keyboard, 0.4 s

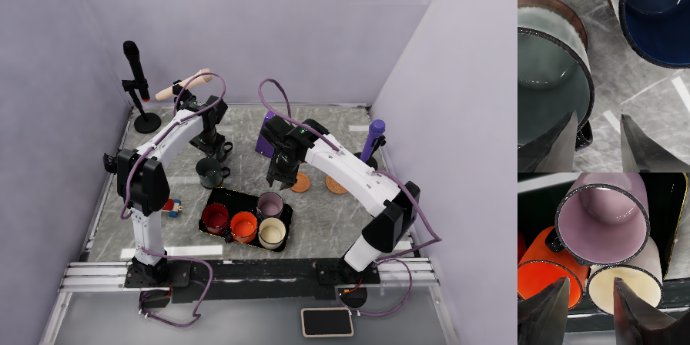R 73 660 359, -7 97 22, 96 13 -25, 30. L -145 729 515, -18 96 23, 52 -10 85, 30. Camera 858, 2 86 51, 100 -2 0

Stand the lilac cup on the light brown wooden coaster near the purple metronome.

R> a32 f26 w8 k6 e12 l1 x1 L> f1
